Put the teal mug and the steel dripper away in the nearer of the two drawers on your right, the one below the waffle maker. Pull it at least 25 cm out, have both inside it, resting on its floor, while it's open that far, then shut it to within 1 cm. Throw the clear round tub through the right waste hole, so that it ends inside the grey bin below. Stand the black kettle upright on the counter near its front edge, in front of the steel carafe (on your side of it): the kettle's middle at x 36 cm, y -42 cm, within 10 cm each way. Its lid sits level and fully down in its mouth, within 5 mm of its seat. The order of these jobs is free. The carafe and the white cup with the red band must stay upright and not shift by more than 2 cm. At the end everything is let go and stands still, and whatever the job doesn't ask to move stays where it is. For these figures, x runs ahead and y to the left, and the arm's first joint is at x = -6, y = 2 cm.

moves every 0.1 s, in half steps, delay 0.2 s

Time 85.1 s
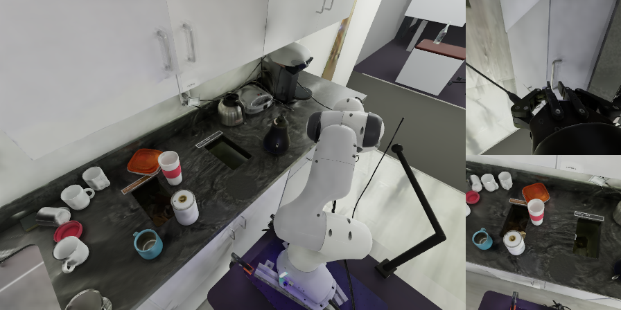C547 R631741472465580549444440557025e585613382

R484548540501506504500
R490534532501508504500
R496520524501508504500
R501508518503508503500
R502500514503508503500
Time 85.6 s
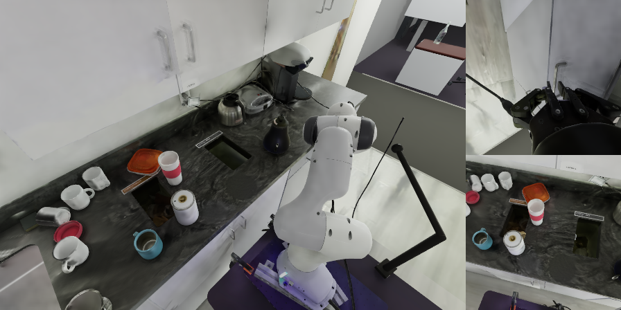C547 R627749477464581547442441557025e585619385

R501498512503506503476
R499500511501506504476
R498500509501506504478
R500502506501504504488
R500502506501502502492
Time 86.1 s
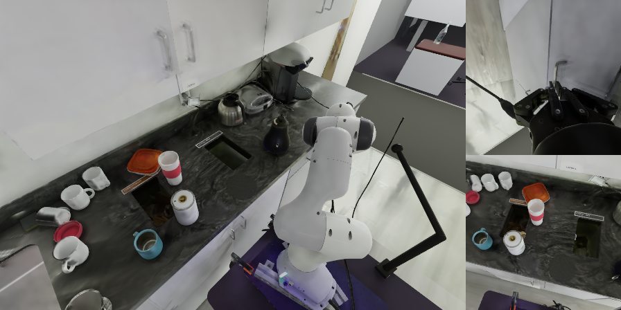C547 R628749478465580548443441557011e585620386

R500502506501502502492
R500502506501502502492
R500502506
R500502506
R500502506
R500502506
R500502506
R500502506
R500502506
R500502506
R500502506
R500502506
R500502506
R500502506
R518502489500502500492
R534502472497502497492
R554502449494502493492
R573502429489502491492
R593502409486502487492
R605502395485502484492
R612502389483502484492
R610504390484500482492
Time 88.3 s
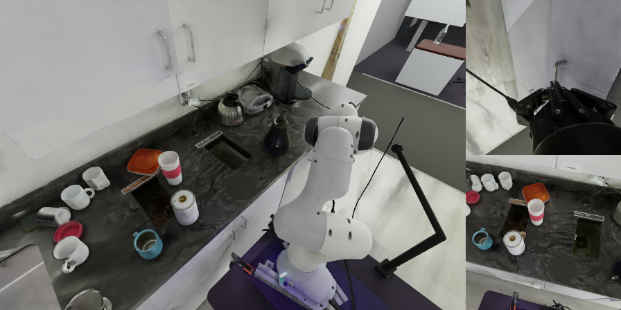C547 R632749473466582547443443559009e586619385

R601504401485500484492
R591504410487500483492
R568504433490498486492
R551502452492498488492
R536502467495498491514
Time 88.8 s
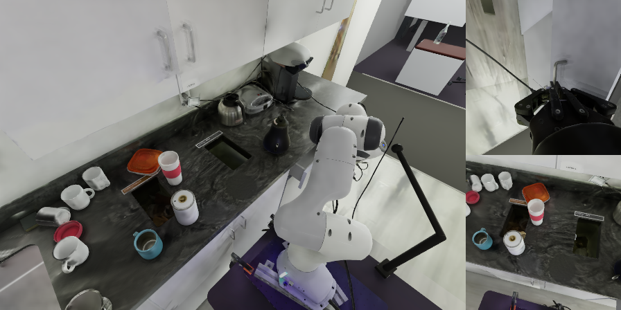C547 R645749460471586541442450564009e589617383

R530500473495498491514
R535480469490496486512
R530460467483496484500
R528444473466494474490
R527430480450494464493
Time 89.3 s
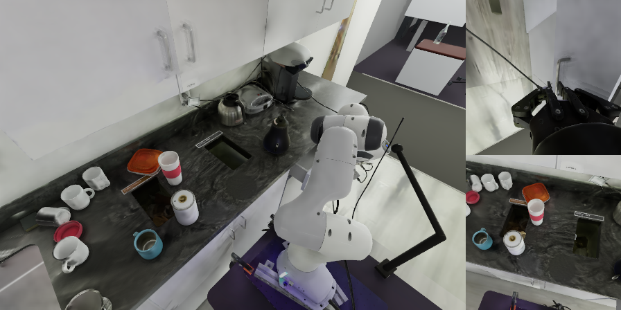C547 R649749457475589539440454565022e588616382

R518408489448496463488
R506396498451496466494
R494384502459498474488
R489378497463500481492
R471390508478500496494
